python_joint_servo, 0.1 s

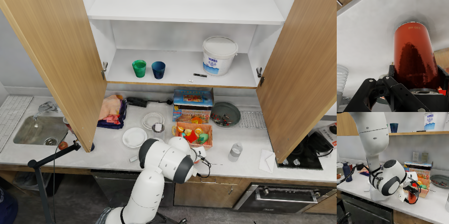R joints -6 33 -1 -138 0 207 2, 609 -75 86, 58 -7 -81, 13 99 0, 66. Camera -104 -195 1374, 58 26 -77, 42 -91 0
arm.servo_j([-0.104, 0.572, -0.023, -2.402, -0.007, 3.604, 0.028])
arm.gripper.move(0.066)

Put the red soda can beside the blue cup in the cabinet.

arm.servo_j([-0.104, 0.565, -0.026, -2.407, -0.008, 3.597, 0.026])
